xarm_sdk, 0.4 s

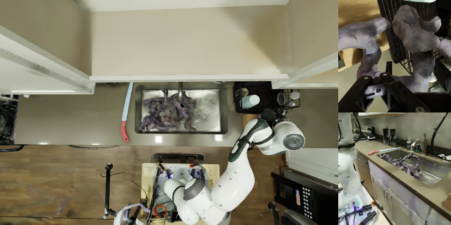R 513 -523 243, 38 -35 -86, 88 -16 45, 62. Camera 420 54 1150, 9 6 -99, 5 -100 -6
arm.set_servo_cartesian([512.8, -523.1, 243.0, 152.2, 14.5, 72.3])
arm.set_gripper_position(606)

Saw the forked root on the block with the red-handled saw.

arm.set_servo_cartesian([515.1, -523.4, 247.9, 152.4, 15.0, 72.5])
arm.set_gripper_position(681)
